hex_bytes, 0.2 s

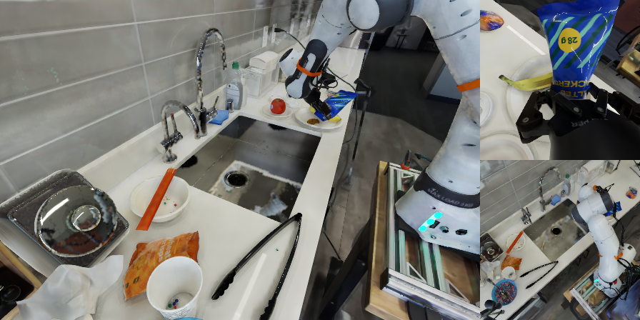R 418 458 982, 67 74 8, 23 -11 -97, 83. Camera 677, 3 60 80, 100 -6 0

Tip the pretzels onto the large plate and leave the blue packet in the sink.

7F18007EC81B90683F0E7
